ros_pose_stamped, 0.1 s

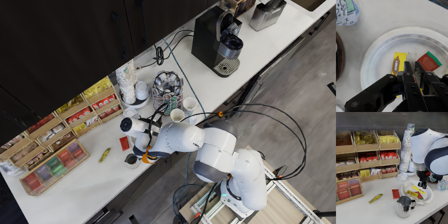R 527 167 88, -2 -35 -94, -49 82 -30, 12. Camera 100 388 1344, 34 -28 -90, -63 -77 0
pose: {position: {x: 0.5268, y: 0.1665, z: 0.0878}, orientation: {x: 0.247, y: -0.952, z: 0.171, w: 0.054}}
gripper: {position: 0.0120}

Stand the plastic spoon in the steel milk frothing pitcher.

pose: {position: {x: 0.5244, y: 0.1642, z: 0.0899}, orientation: {x: 0.245, y: -0.951, z: 0.177, w: 0.059}}
gripper: {position: 0.0000}
